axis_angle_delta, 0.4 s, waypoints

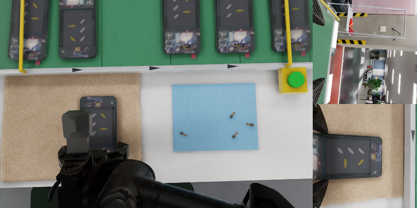R 347 -45 9, 34 1 -94, 1 -100 -1, 86. L 497 362 165, 100 9 -4, 9 -99 8, 95. Camera 341 -201 840, 12 2 -99, -2 -100 -3

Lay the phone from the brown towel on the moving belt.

right position: 0.5 -0.2 3.8; rotation: -0.08 0.84 0.54 0.1; gripper: 7.1
left gripper: 9.5
